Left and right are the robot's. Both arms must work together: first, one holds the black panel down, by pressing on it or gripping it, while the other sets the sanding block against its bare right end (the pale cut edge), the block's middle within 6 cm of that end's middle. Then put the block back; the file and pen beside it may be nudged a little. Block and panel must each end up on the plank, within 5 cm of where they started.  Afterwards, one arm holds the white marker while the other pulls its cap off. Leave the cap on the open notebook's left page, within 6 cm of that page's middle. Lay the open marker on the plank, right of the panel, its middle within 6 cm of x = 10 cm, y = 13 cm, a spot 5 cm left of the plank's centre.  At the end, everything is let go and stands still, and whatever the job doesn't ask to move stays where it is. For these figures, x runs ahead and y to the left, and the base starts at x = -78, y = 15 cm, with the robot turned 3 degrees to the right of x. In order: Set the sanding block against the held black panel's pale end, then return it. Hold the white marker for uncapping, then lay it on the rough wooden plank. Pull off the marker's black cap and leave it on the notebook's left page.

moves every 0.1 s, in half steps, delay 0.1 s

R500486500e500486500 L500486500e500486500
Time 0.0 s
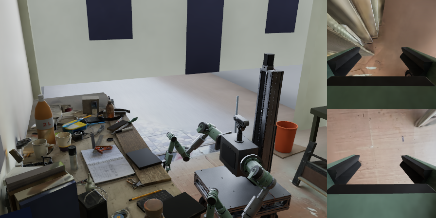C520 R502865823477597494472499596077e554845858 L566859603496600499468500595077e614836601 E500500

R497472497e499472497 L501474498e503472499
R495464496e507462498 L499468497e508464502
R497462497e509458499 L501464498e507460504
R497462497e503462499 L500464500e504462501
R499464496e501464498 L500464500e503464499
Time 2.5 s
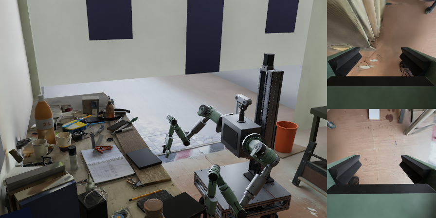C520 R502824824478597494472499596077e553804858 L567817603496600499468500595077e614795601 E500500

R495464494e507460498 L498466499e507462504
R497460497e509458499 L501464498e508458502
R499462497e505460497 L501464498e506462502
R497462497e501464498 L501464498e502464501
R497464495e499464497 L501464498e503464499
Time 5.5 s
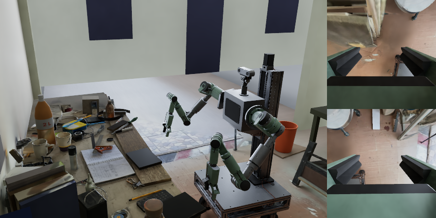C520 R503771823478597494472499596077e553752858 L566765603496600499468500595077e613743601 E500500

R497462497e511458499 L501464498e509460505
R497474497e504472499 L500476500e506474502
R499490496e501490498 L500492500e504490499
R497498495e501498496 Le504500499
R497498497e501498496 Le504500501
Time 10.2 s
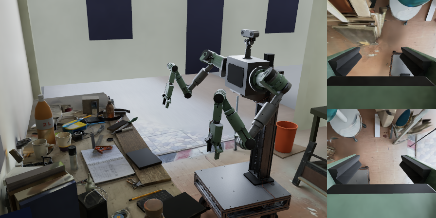C520 R502706823477597494472499596077e553687858 L566700603496600499467500595077e614678601 E500500

R500478500e508476500 L500480500e505476504
R500492500e510486501 L501492498e507488504
Re508496500 L500498500e505496504
Re508494500 Le505496504
Re508494502 Le505496504
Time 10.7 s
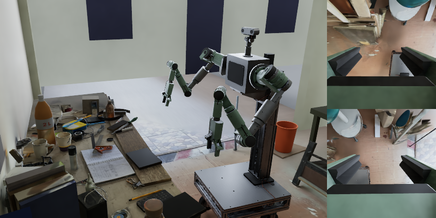C520 R502702823477597494472499596077e552683857 L566696603496600499468500595077e613674601 E500504

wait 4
E500723
E500723
E500679
E500609
E500537
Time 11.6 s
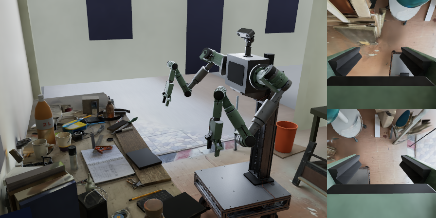C520 R502702823477597494472499596077e552683857 L566696603496600499468500595077e613674601 E500538

hold
hold
hold
R503492497500494500500 L492496527501516503500
R504488493500490500500 L483492553504530508500
R505484491500486500500 L478486577505544510500
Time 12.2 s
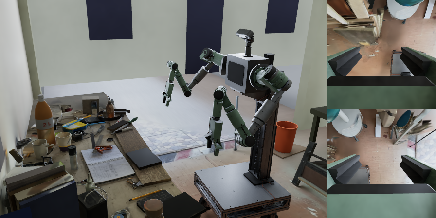C520 R502702822478597493470500595077e552683858 L566696606494600500475499597077e613674601 E500545

R507480490500482500500e478484516 L474484590505552512500e488488498
R509476486500480500500e474478521 L472482598507554513500e486484491
R507474485500476500500 L473482592505556512500
R507474485500476500500 L473482592505554512500
R509474486500478500500 L472482598507554513500
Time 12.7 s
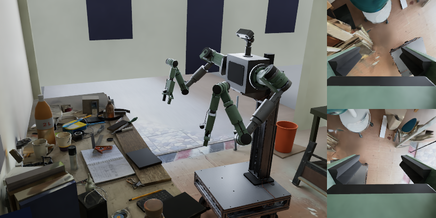C520 R504696819479597489452500588077e546679860 L559692630486598510524494597077e608672604 E500545

R509474484500476500500e471474518 L472482598507554513500e473482506
R509474484498476499500e469470524 L472482598505554512500e470480508
R506474487500476500500 L473482594505554512500
R507474483500476500500 L472482596507554513500
R507476485500480500500 L472482596507554513500
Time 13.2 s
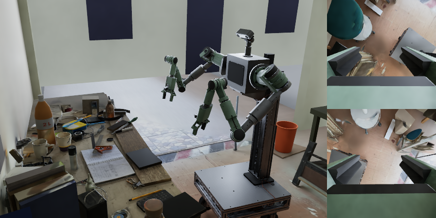C520 R507690814483597484434500575077e539674862 L551687656483596523570495572077e600668608 E500545

R506478487500482500500e473470525 L474482599507554513500
R505482489500484500500e476468537 L477484581505546510500
R504484495499486502500 L481486567504536508500
R501490496499492502500 L491492537503518505500
L498498508
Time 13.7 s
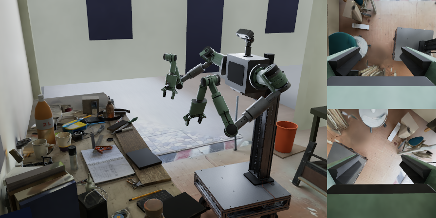C520 R508685812485597482424500565077e534668865 L545684677486593535593500537077e593664615 E500545

L500498500
hold
B505501502
B510502503
B514503503
B518504504
B519505504
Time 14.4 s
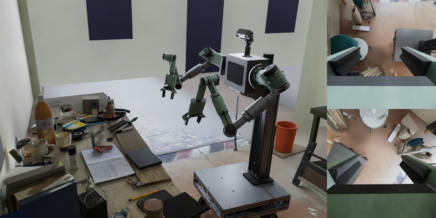C520 R506685811485597482423500564077e531668864 L543683677486592535593500536077e591664615 E500545

B519506504
B519506504
B519506504
B519506504
B519506504
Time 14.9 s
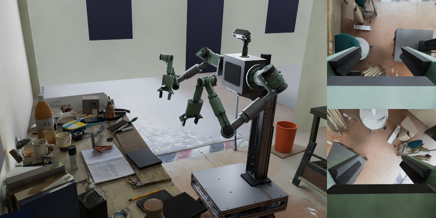C520 R500685806485597481423500564077e525668860 L539683673486592535593500537077e587664611 E500545

B519506504
B519506504
B519506504
B519506504
B519506504
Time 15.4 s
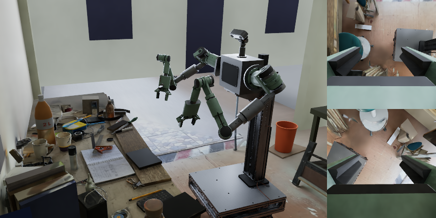C520 R494685802485597481422500563077e519668855 L534683669485592535593500538077e583664607 E500545

B519505504
B519505504
B519505504
B519506504
B519506504
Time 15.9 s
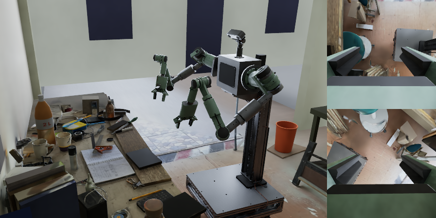C520 R489685797485597481422500562077e512668851 L529683664485592535592500539077e579664603 E500545

B519506504
B519506504
B519506504
B519506503
B519506503
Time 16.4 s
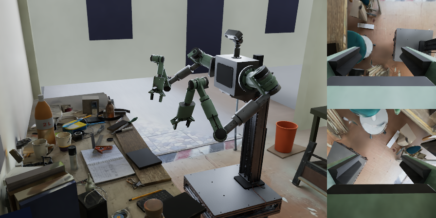C520 R483685793486597481421500562077e506668847 L525683660485592535592500539077e574664600 E500545

B519506504
B519505504
B519505504
B519505504
B519506504
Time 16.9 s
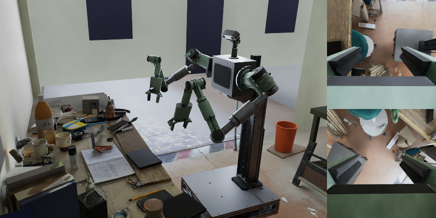C520 R477685788486597481421500561077e500668842 L520683656484592535592500540077e570664596 E500545

B519506504
B519506504
B519506504
B519506504
B519506504
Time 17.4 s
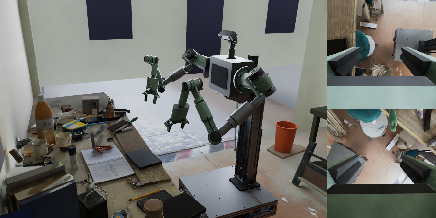C520 R471685783486597481420500560077e494668838 L515683652484592535591500541077e566664592 E500545

B519506503
B519505504
B519505504
B519505504
B519506504
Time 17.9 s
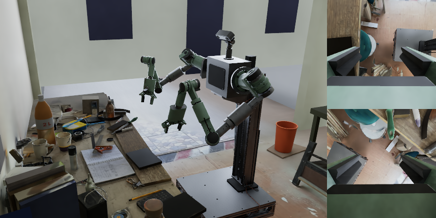C520 R466685779486597481420500560077e488668833 L511683647484592534591500542077e562664588 E500545

B519506504
B519506504
B519506504
B519506504
B519506504
